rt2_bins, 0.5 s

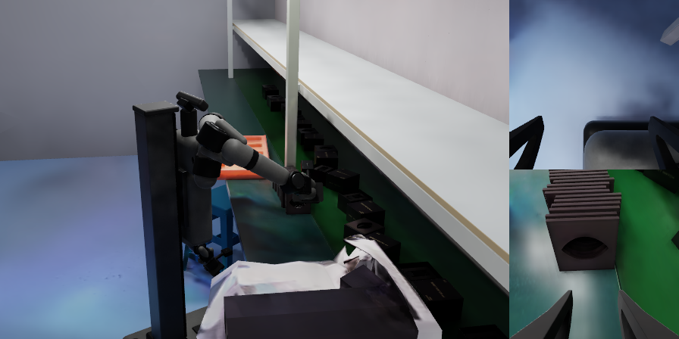R 300 -338 103, 45 70 -55, 84 -54 0, 37. L 278 216 -494, 53 0 -85, 0 -100 0, 89. Base. Camera -816 -1687 840, 52 78 -34, 83 -56 0

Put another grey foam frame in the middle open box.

0 131 150 113 152 109 112 152 128 128 128 128 128 128 3 128 128 128
